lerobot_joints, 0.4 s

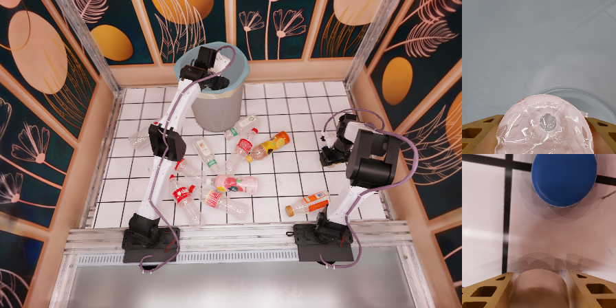R joints -16 102 58 -46 -1 -27, 281 -391 18, 0 0 -100, 17 -99 0, 35. L joints -22 154 164 -56 0 15, 604 58 175, 64 -26 -72, -54 -82 -19, 55. Camera -188 -1 952, 49 1 -87, -2 -100 -3
{"right_j1.pos": -15.7, "right_j2.pos": 101.8, "right_j3.pos": 57.9, "right_j4.pos": -45.6, "right_j5.pos": -0.6, "right_j6.pos": -27.0, "right_grip.pos": 36, "left_j1.pos": -22.0, "left_j2.pos": 153.7, "left_j3.pos": 164.0, "left_j4.pos": -56.4, "left_j5.pos": -0.2, "left_j6.pos": 15.0, "left_grip.pos": 56}

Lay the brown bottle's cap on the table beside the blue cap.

{"right_j1.pos": -15.8, "right_j2.pos": 101.8, "right_j3.pos": 57.9, "right_j4.pos": -46.5, "right_j5.pos": -0.8, "right_j6.pos": -27.1, "right_grip.pos": 0, "left_j1.pos": -22.0, "left_j2.pos": 153.7, "left_j3.pos": 165.2, "left_j4.pos": -56.8, "left_j5.pos": -0.2, "left_j6.pos": 14.7, "left_grip.pos": 15}
